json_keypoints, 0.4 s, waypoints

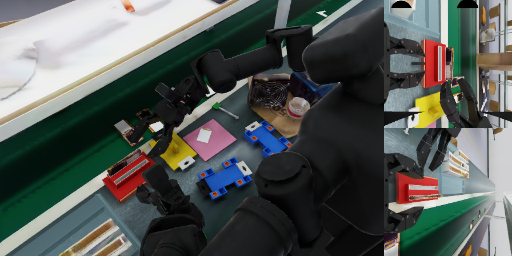R 457 231 94, 2 84 -55, 100 -2 0, 75. L 360 290 56, 77 -1 -64, -2 -100 0, 36. Camera -56 497 862, 47 -44 -77, -69 -73 0
{"right": {"points": [455.3, 131.0, 159.3, 409.9, 232.4, 93.6, 504.9, 230.6, 93.8]}, "left": {"points": [267.8, 291.4, 132.9, 359.9, 261.5, 56.5, 360.7, 317.9, 56.3]}}

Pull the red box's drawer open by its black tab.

{"right": {"points": [454.9, 157.3, 111.0, 408.6, 258.2, 45.3, 503.4, 257.2, 45.3]}, "left": {"points": [282.5, 293.6, 103.8, 374.3, 264.0, 27.2, 375.2, 319.5, 27.0]}}
